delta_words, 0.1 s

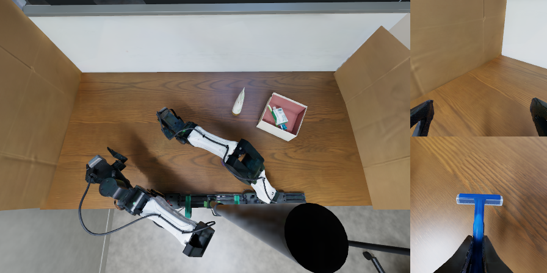R -176 794 334, -45 76 48, 73 0 68, 10. L -409 667 141, -71 9 70, 70 0 71, 92. Camera 903, 0 95 33, 100 0 0

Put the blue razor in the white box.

R right 85 up 42 near 14 tipaway 1 cw 3 tipleft 1 close 10 L right 0
